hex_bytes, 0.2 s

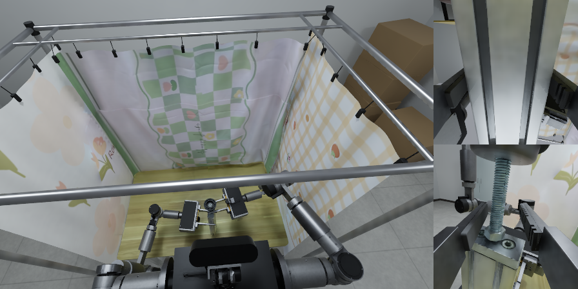R -57 957 351, -96 -3 -29, -29 -13 95, 34. L -39 1079 343, 100 0 -9, 9 2 100, 61. Camera 1294, -2 79 62, 100 2 0

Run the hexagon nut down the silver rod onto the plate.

7BC7E97F1B8A6A19909FF8097E57EEB388047ECC8E
